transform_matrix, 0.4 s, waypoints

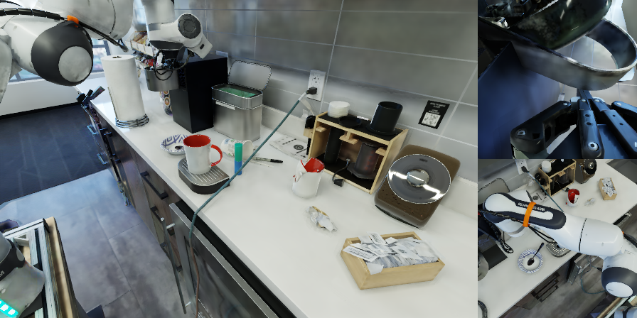R 789 444 388, 45 86 -24, 11 22 97, 0. Camera 241 -588 511, 53 66 -54, 78 -62 1
matrix: -0.888 0.106 0.447 0.789 0.459 0.220 0.860 0.444 -0.007 0.970 -0.245 0.388; gripper: 0.000

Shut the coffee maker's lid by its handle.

matrix: -0.884 0.118 0.452 0.751 0.467 0.229 0.854 0.448 -0.002 0.966 -0.257 0.409
